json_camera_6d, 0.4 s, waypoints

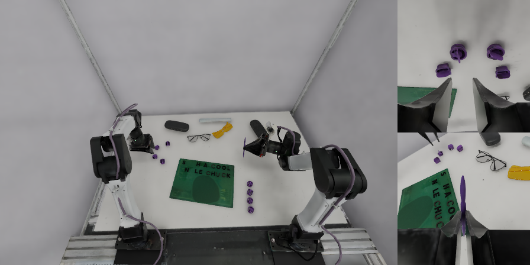R 231 69 833, -92 -25 31, 39 -46 79, 6. L -254 92 918, 3 61 79, -1 -79 61, 31. Camera 825, -3 -65 -76
{"right": {"position": [0.231, 0.069, 0.833], "rotation": [0.051, -0.852, -0.521, 0.392, -0.463, 0.795], "gripper": 0.006}, "left": {"position": [-0.254, 0.092, 0.918], "rotation": [-0.999, 0.027, 0.017, -0.011, -0.790, 0.613], "gripper": 0.031}}

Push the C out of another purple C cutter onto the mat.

{"right": {"position": [0.231, 0.070, 0.833], "rotation": [0.051, -0.853, -0.520, 0.393, -0.462, 0.795], "gripper": 0.000}, "left": {"position": [-0.256, 0.095, 0.915], "rotation": [-0.616, -0.606, 0.503, 0.787, -0.498, 0.364], "gripper": 0.032}}
